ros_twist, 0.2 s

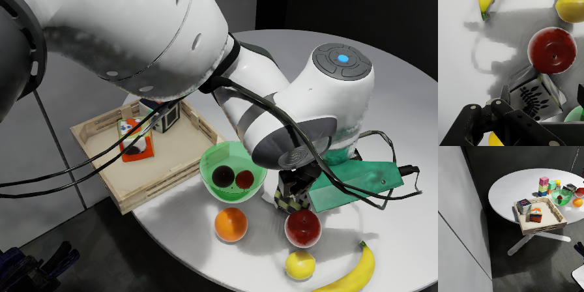R 630 -269 145, 21 2 -98, -79 60 -16, 76. Camera 162 -402 746, 54 42 -73, 62 -79 0

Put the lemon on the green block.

twist: {linear: {x: -0.199, y: -0.121, z: -0.077}, angular: {x: 0.14, y: 0.27, z: -0.45}}
gripper: {position: 0.076}
